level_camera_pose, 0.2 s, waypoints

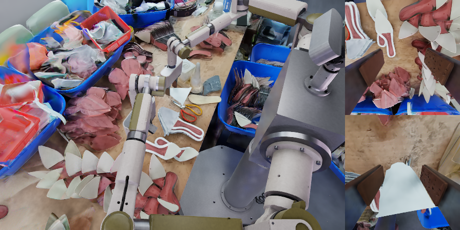R -8 944 839, -3 100 1, 53 1 85, 59. L -109 794 464, 0 100 0, -45 0 -89, 68. Camera 1073, 0 81 58, 100 0 0
R498736460497600501553501585059 L473698366500600500455500411068

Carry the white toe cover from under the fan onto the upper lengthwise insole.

R498730456498600500565501576032
